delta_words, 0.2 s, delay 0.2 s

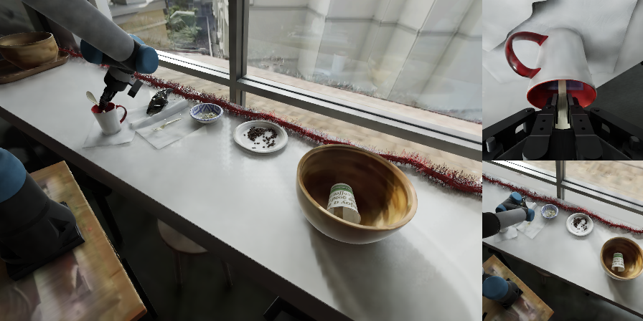R -529 467 830, -64 77 -3, 4 0 -100, 10. Camera 589, 1 67 74, 100 -2 0

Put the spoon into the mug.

R down 1 tipaway 0 open 40
